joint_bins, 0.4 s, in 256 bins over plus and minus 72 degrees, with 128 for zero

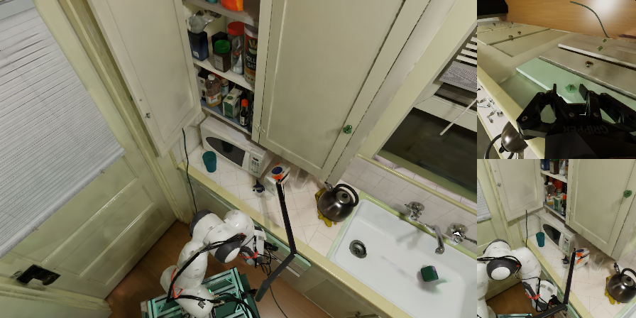R joints -54 23 -15 -140 -131 153 109, 121 -491 -122, -19 -66 -72, 68 44 -58, 61. Camera -208 -160 1372, 55 -19 -81, -33 -95 0

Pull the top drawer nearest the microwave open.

128 129 128 129 128 128 128 161
